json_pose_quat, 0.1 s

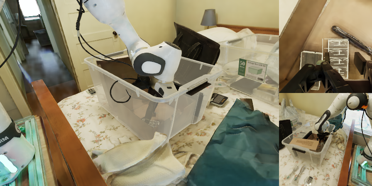R 532 -54 46, -23 16 -96, 77 63 -8, 47. Camera 189 -557 538, 44 74 -51, 84 -54 -5
{"arm": {"position": [0.532, -0.054, 0.046], "rotation": [0.137, -0.428, -0.893, -0.021], "gripper": 0.047}}

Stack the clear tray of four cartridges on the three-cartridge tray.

{"arm": {"position": [0.530, -0.054, 0.045], "rotation": [0.138, -0.428, -0.893, -0.020]}}
